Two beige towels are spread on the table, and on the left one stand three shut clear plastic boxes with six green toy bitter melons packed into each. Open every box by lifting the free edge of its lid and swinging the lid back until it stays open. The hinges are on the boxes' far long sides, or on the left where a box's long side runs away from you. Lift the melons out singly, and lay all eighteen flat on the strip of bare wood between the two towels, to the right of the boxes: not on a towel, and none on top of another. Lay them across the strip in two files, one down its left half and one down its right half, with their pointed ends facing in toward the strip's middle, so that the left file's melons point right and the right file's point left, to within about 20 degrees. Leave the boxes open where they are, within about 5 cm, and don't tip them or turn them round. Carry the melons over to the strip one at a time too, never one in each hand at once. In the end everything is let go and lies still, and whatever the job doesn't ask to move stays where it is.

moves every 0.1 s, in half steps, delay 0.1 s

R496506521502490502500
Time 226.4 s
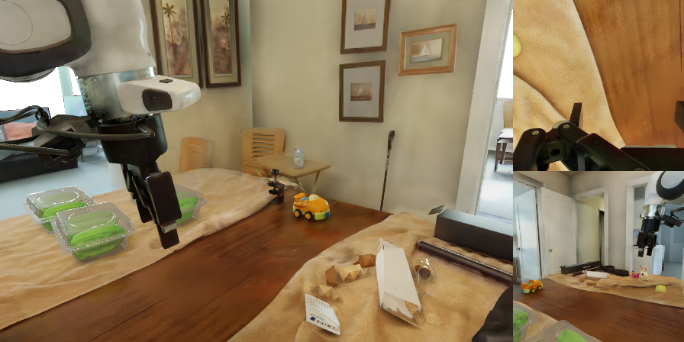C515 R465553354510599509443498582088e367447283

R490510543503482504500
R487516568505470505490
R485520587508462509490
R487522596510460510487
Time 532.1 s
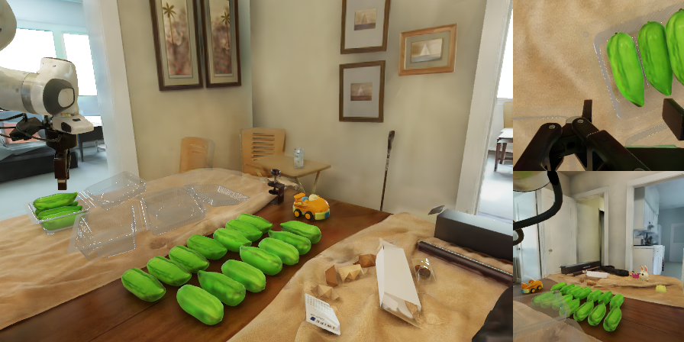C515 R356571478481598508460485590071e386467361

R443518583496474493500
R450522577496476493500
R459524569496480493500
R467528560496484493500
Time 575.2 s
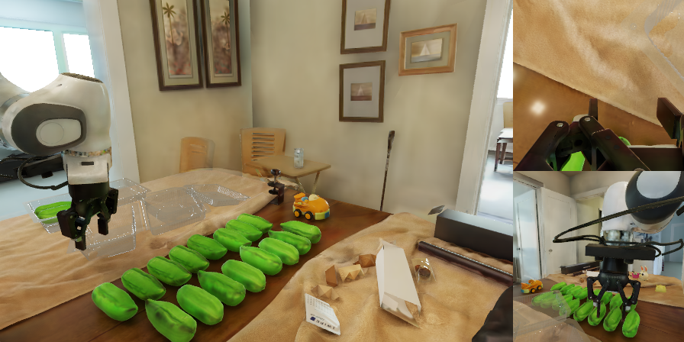C515 R407584414483598512530494595061e392445320

R436520598503470505500
R436520598503470505500
R434522599505470505500
R434522599505470505500
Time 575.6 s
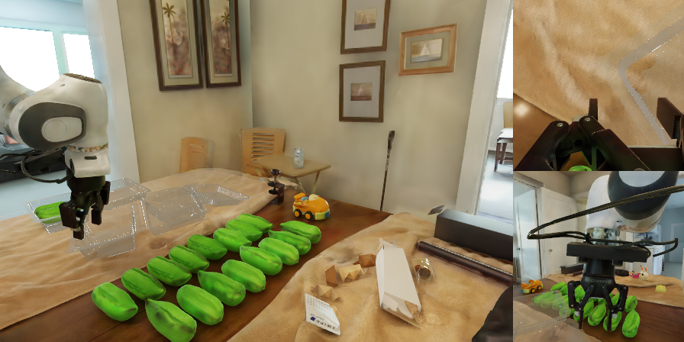C515 R399583426480597513515490598061e391447328

R432522597505470507505
R430522598505470507505
R430524598505470507500
R428524598507470507500
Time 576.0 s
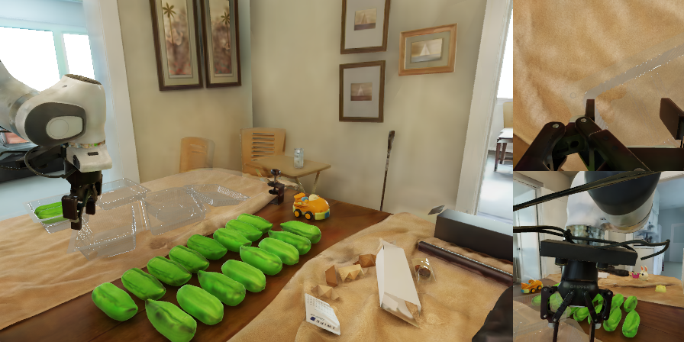C515 R390583437476596514501486599066e390450335

R428526598507470507500
R427526596507470507500
R425526596507470507500
R426526598507470507500
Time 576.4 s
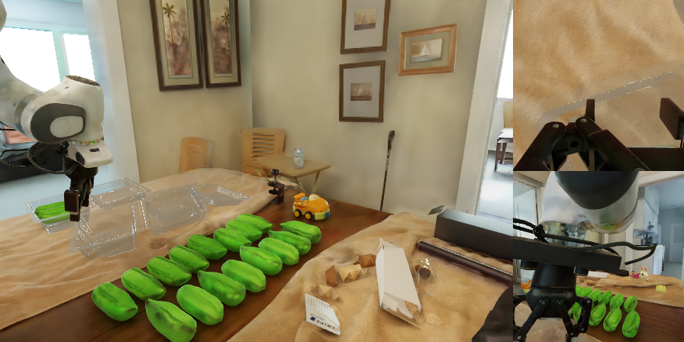C515 R381582449473595515486480597066e390453343

R425528596507470507500
R425528596507470507500
R425528596507470507500
R425528596509472506500
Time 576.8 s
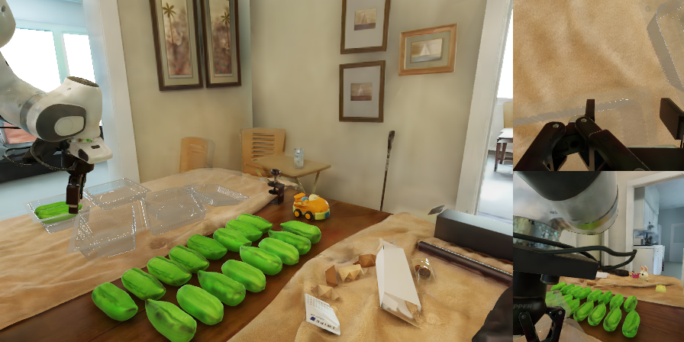C515 R372582461469594516472475593066e389458350

R425528596509472504505
R425528596509470504505
R427526594509470504500e505576575
R432524591509472502500
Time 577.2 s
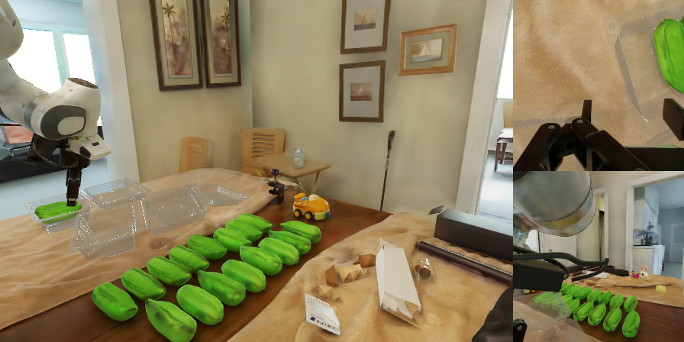C515 R363580473465592518460468586071e388464357

R439522583507474503500
R449522573507478503500
R458522563505482503500
R465526552502484502500
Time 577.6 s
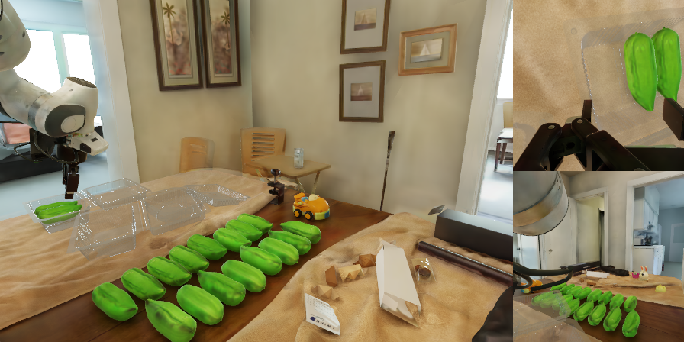C515 R355579484462591519450463578071e388470363

R475528538500488502500
R476528531500490502500
R477528527500492500500
R476528525500492500500
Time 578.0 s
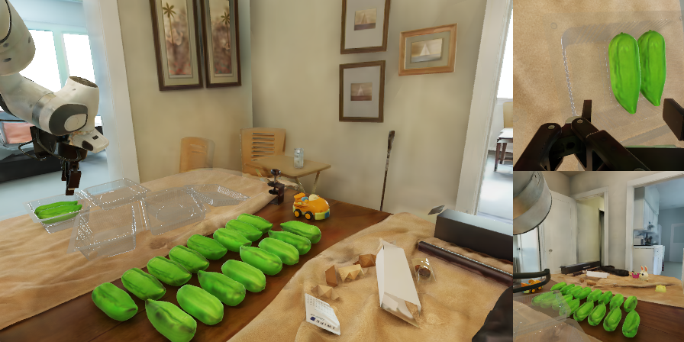C515 R352578489460590519447460575071e388474366

R476528523498492500500
R478528523498492500500
R478528523498492500500
R480530520500494500500
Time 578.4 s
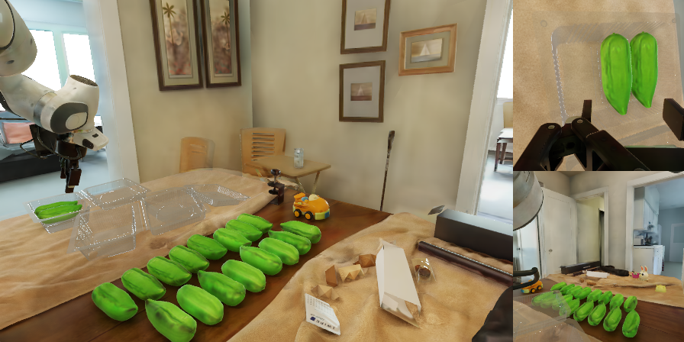C515 R350576491459589519445459573071e388475368

R481532516
R484534511
R485536509
R487536507
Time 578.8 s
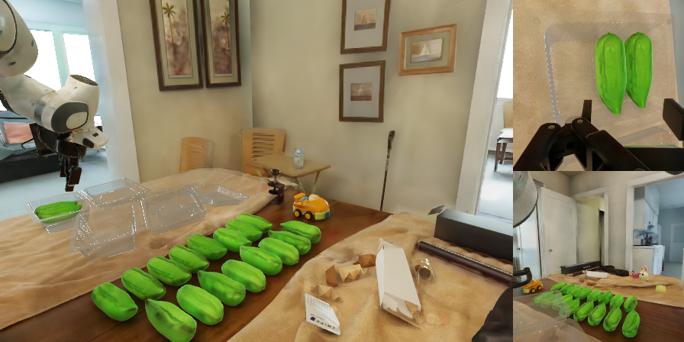C515 R349576493459589519444458572071e388477368

R487536507
R489530506
R493520507
R497508507
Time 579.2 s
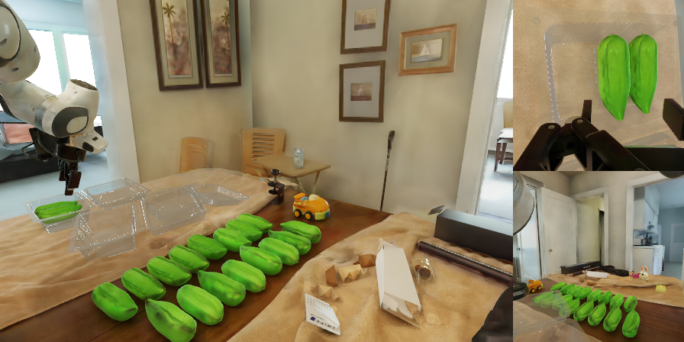C515 R348580493459589518442459571071e388479370

hold
R500494500
R500494498
R501496496
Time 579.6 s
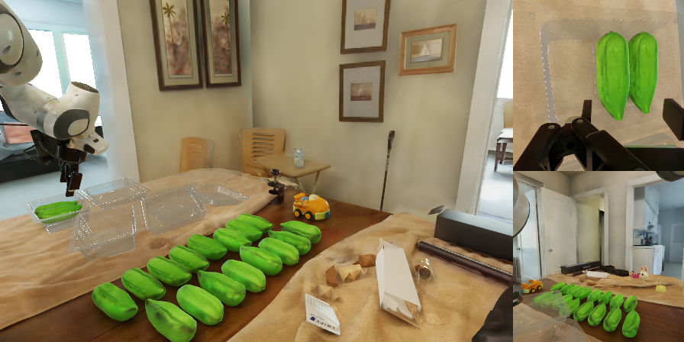C515 R348581494459589518442459571071e387480371

R501498494
R501498494
R501498494
R501498494
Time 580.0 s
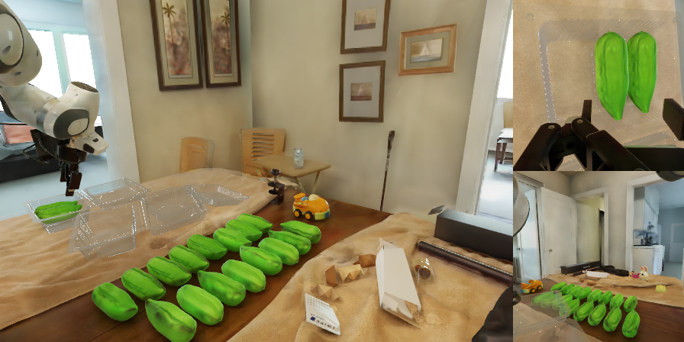C515 R348580494459589518443459571071e387480371

R501498494
R501498494
R501498494
R501498494
R501498494
R503500495
R503500495
R503500495
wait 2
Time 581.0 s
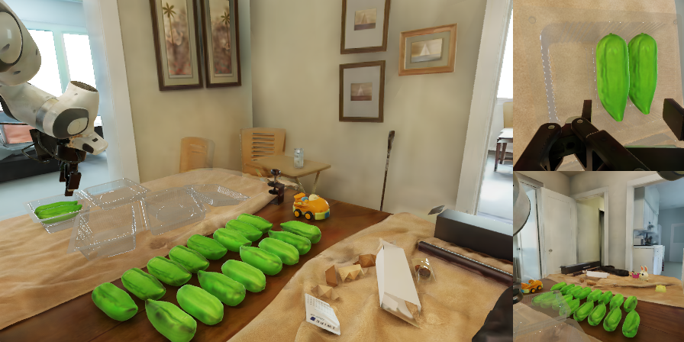C515 R348580493459589518443460571071e387480371

hold
hold
hold
R493520507495498497495
R484538511493496493495
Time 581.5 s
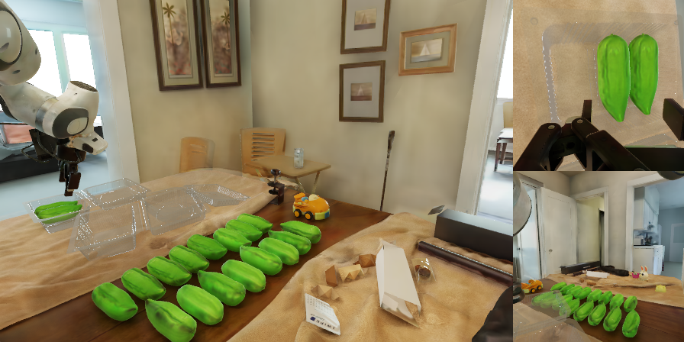C515 R348580493459590517443460572070e387480371

R475558517490494492494
R465572529493496493500
R462580536495496495500
R463582538
